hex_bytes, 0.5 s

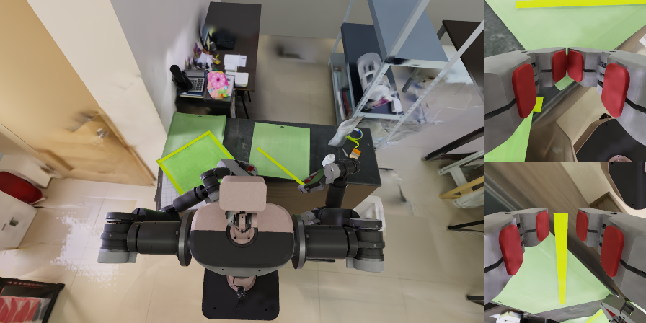R 336 1243 571, -22 95 23, -71 0 -70, 40. L 72 1235 664, 50 74 46, 66 2 -75, 11. Camera 1250, 1 87 50, 100 -1 0

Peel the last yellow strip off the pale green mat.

807826817804803841A1A800800800800800800E6A
